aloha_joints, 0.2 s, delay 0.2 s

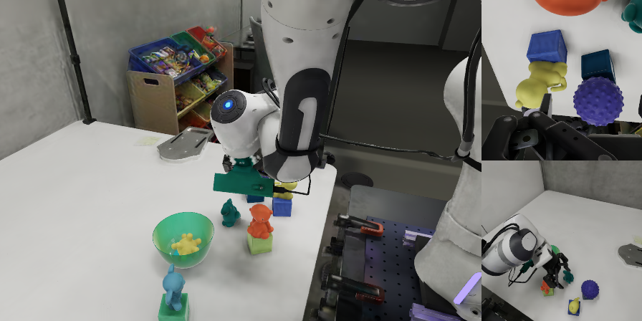R joints 46 39 -53 -143 -25 168 110, 446 -185 156, -1 -57 -82, 100 6 -5, 87. Camera 242 520 657, 29 -80 -52, -94 -34 0
[0.804, 0.688, -0.934, -2.500, -0.435, 2.927, 1.918, 0.99]

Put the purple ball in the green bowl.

[0.153, 0.443, -0.553, -2.435, -0.384, 2.931, 1.397, 1.00]
